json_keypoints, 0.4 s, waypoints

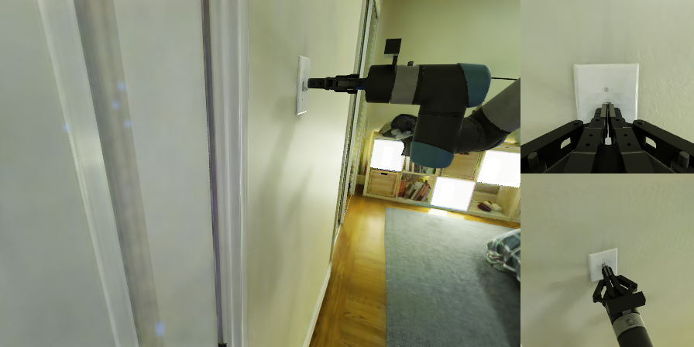R 720 -16 351, 96 29 0, 29 -96 0, 1. Camera 406 529 347, 62 -71 -33, -75 -66 2
{"arm": {"points": [604.8, -50.4, 351.4, 716.7, -5.8, 351.3, 722.8, -26.3, 351.4]}}

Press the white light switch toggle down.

{"arm": {"points": [577.8, -57.9, 357.4, 682.9, 9.4, 357.1, 702.6, -56.4, 357.3]}}
